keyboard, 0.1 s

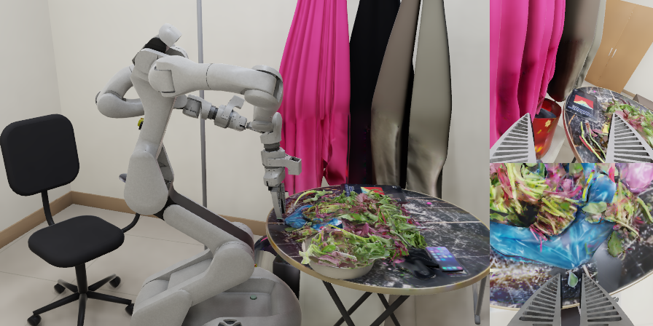R 130 822 1734, 14 99 -5, -36 0 -93, 30. L 109 623 2064, 94 34 0, 11 -32 -94, 118. Base. Camera 852, 0 34 94, 100 0 0

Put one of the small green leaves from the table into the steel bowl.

R> f4 s1
